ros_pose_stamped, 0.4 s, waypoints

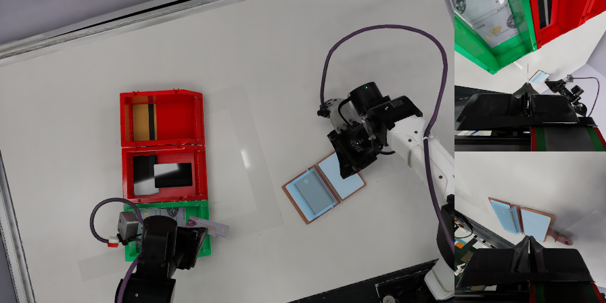R 297 -207 40, -16 39 -91, 27 -87 -42, 0. L 259 132 139, 34 -30 -89, 79 -42 44, 1. Camera 294 66 1162, 10 -3 -99, -27 -96 0
right_pose: {position: {x: 0.2972, y: -0.2072, z: 0.0400}, orientation: {x: -0.965, y: -0.149, z: 0.050, w: 0.209}}
right_gripper: {position: 0.0000}
left_pose: {position: {x: 0.2594, y: 0.1316, z: 0.1389}, orientation: {x: 0.839, y: 0.491, z: 0.075, w: 0.221}}
left_gripper: {position: 0.0006}

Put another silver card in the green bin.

right_pose: {position: {x: 0.3004, y: -0.2082, z: 0.0387}, orientation: {x: -0.966, y: -0.151, z: 0.043, w: 0.205}}
left_pose: {position: {x: 0.2781, y: 0.1735, z: 0.1552}, orientation: {x: 0.794, y: 0.565, z: 0.111, w: 0.193}}
left_gripper: {position: 0.0000}
